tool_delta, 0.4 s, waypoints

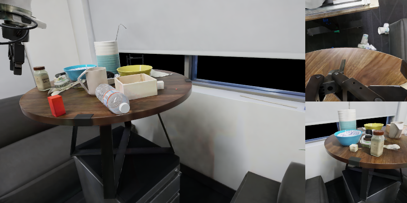R -502 110 619, -22 96 -15, -69 -5 72, 88. Camera 221, -2 37 93, 100 4 0

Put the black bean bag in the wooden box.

R427496481496489502495
